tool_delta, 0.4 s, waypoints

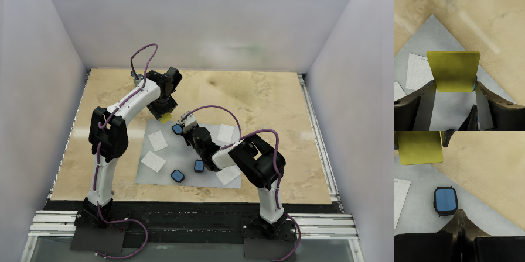R -32 906 539, -48 27 83, 84 -14 53, 0. L -127 864 586, -23 93 30, 75 -4 67, 53. Camera 966, 2 86 50, 100 -2 0

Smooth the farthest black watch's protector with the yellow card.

R528490522518511487500 L471526510507496482459
